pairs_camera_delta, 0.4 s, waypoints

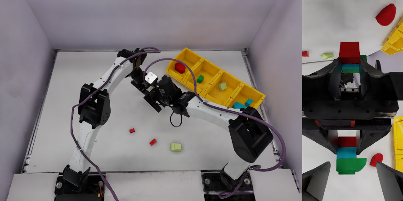R 45 -22 980, -36 -26 90, 67 -74 6, 81. L 15 -34 999, 45 51 74, 69 -72 7, 31. Camera 952, 1 -51 -86

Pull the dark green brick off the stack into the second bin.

R: position x=-2 y=+0 z=-1 rotation rx=+0.2 ry=-0.1 rz=+0.6 grip=+1 | L: position x=+0 y=+2 z=+2 rotation rx=-0.3 ry=-0.2 rz=+0.0 grip=-31
